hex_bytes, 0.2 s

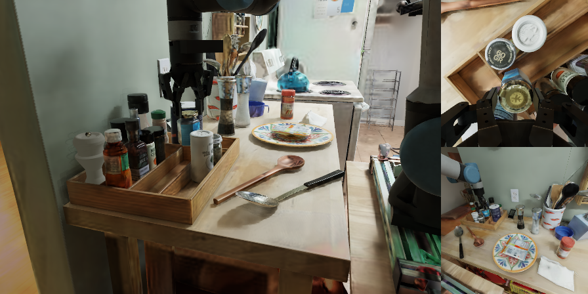R -76 157 706, 0 100 -1, -80 0 -60, 48. Camera 311, 0 34 94, 100 0 0

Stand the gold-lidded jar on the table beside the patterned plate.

8277F06EC800800800E93
